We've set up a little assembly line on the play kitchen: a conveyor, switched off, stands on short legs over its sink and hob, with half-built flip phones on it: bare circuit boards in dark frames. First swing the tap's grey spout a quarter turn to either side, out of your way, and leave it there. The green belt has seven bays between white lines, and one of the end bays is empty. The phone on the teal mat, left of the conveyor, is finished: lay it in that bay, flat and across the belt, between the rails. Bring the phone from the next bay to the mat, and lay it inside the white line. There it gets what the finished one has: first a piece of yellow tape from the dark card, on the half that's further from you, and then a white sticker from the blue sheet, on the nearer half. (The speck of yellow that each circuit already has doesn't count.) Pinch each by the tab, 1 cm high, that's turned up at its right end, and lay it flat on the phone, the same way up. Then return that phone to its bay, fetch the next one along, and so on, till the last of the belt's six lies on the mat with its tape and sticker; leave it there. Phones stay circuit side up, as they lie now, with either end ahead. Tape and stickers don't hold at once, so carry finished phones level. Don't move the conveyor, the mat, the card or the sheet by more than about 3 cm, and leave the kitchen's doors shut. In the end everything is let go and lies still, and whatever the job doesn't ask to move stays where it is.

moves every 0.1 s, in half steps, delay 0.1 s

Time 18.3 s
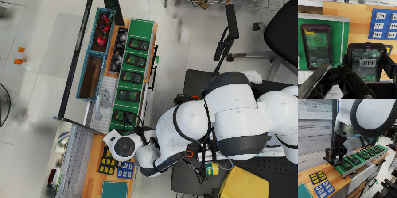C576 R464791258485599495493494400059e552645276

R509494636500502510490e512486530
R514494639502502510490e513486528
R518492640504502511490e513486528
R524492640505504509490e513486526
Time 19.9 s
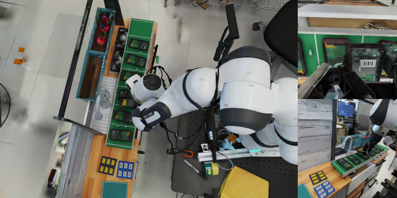C576 R482791317478598499489497401059e558640290

R492490519507502503490
R492490519507502503490
R492490519507502503490
R495492516506500502490
R495494509
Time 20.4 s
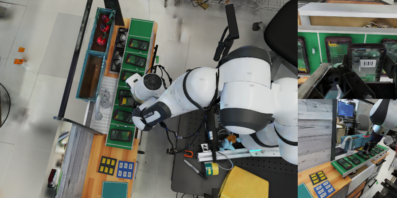C576 R481790318477597501488498401059e558640290

R496498502
hold
hold
hold
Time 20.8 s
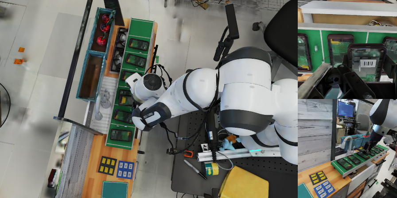C576 R481789319476597502488499401059e558640289

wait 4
R501502511
R502502522
R506504551
R507504575
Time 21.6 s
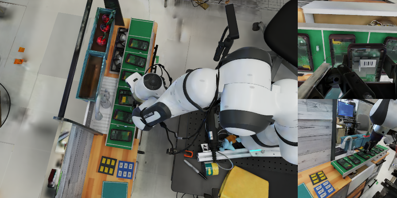C576 R481789320476597503488500401059e558640290

R507506613500500500490
R506508640
R504510662
R502516673494498501490
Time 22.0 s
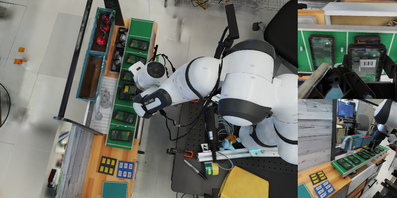C576 R484788336476597505486502401059e559640296

R500522676
R498526675496498499490
R497528667
R495528657497498500490
